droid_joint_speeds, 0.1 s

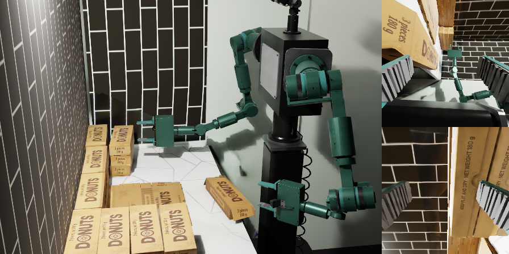R joints -105 88 101 -86 25 -19 71, 547 -377 174, 100 -5 0, 0 0 -100, 80. L joints 100 64 8 -84 -70 -77 -31, 87 201 114, 71 -70 -6, 3 -5 100, 80. Camera 523 1712 954, -10 -93 -34, -99 11 0

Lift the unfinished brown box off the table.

[0.00, 0.00, 0.00, 0.00, 0.00, 0.00, 0.00, 0.00, -0.05, 0.25, 0.09, 0.68, -0.03, -0.21, -0.40, 0.01]
